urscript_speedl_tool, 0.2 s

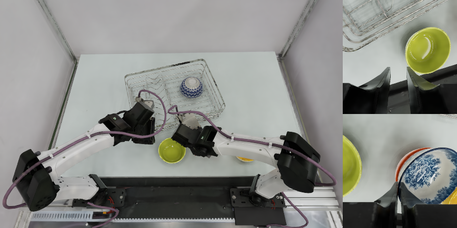R 88 858 370, 1 81 59, 89 -27 36, 4. L -109 819 377, 27 86 43, 96 -20 -20, 25. Camera 945, -3 86 51, 100 3 0

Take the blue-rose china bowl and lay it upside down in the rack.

speedl(in_tool([0.026, 0.012, -0.032, 0.00, 0.00, 0.00]), a=5) # right
rq_move(255) # right
speedl(in_tool([0.017, 0.002, -0.012, -0.16, 0.00, -0.07]), a=5) # left
rq_move(156) # left
